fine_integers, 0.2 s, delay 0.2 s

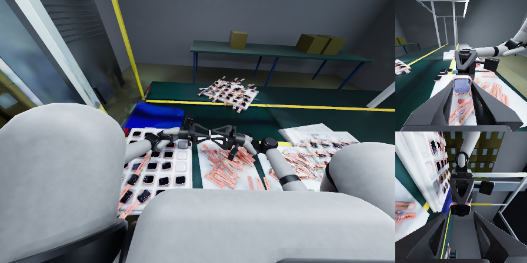R 462 -32 140, 22 98 -1, 1 0 100, 56. L 462 -4 143, -2 -100 -1, -100 2 0, 36. Base. Camera 60 56 567, 70 -2 -71, 1 -100 4
46155,-3224,13996,2374,21142,21044,5614,46192,-438,14284,11995,-12223,11949,3569,0,0,0

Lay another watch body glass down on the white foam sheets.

46340,-1847,14217,2380,21089,21060,5710,46190,-434,14276,11994,-12223,11948,2478,-6,7,3
